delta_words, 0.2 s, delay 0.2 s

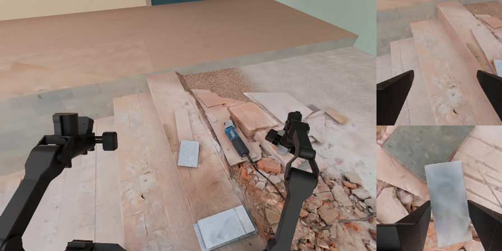R 479 792 581, 21 94 27, 77 1 -63, 43. L -338 536 451, 2 62 79, 100 0 -3, 86. Camera 828, -1 73 69, 100 1 0

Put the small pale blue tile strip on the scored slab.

R right 68 down 16 near 14 cw 9 close 8 L right 0 tipaway 0
